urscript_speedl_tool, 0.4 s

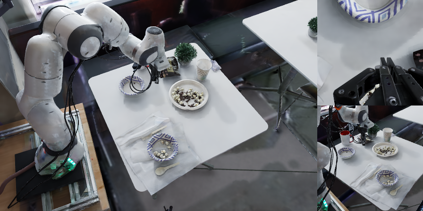R -10 1027 893, 3 100 1, 26 -2 97, 8. Camera 1115, 0 82 58, 100 0 0

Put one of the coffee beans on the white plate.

speedl(in_tool([-0.129, 0.026, 0.000, -0.01, 0.01, -0.47]), a=5)
rq_move(255)
